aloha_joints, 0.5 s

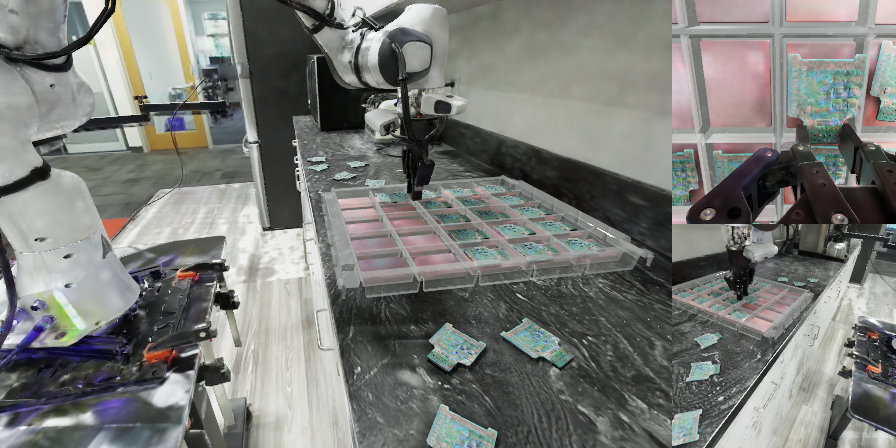R joints -17 32 29 -106 -21 133 27, 635 105 55, 1 -1 -100, 9 100 -1, 29. Camera 334 -521 324, 17 88 -45, 98 -21 -3
[-0.296, 0.561, 0.508, -1.843, -0.372, 2.316, 0.476, 0.33]

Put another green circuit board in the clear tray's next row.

[-0.295, 0.573, 0.506, -1.835, -0.371, 2.317, 0.466, 0.00]
